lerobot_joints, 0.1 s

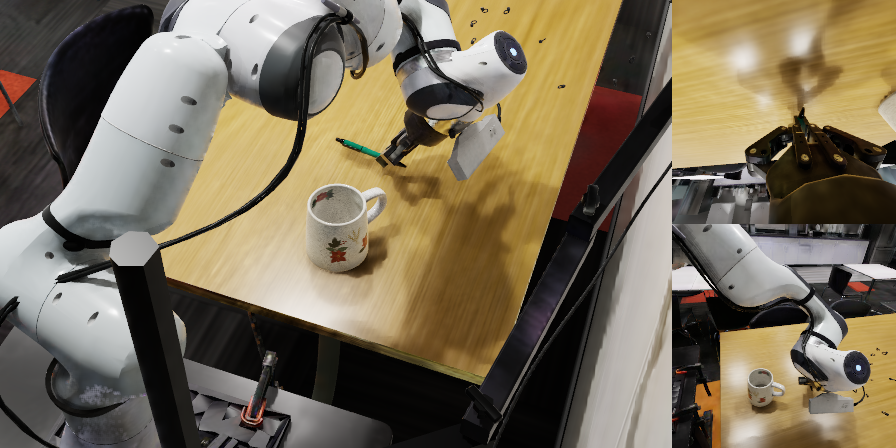R joints -18 45 -6 -93 43 121 -127, 641 -147 30, 11 52 -84, -97 24 3, 10. Camera -474 -453 1120, 64 23 -74, 33 -94 0
{"j1.pos": -17.7, "j2.pos": 44.8, "j3.pos": -6.3, "j4.pos": -92.6, "j5.pos": 43.1, "j6.pos": 120.7, "j7.pos": -127.5, "grip.pos": 11}

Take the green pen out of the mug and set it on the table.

{"j1.pos": -18.6, "j2.pos": 47.3, "j3.pos": -5.8, "j4.pos": -90.3, "j5.pos": 44.5, "j6.pos": 120.5, "j7.pos": -129.6, "grip.pos": 0}
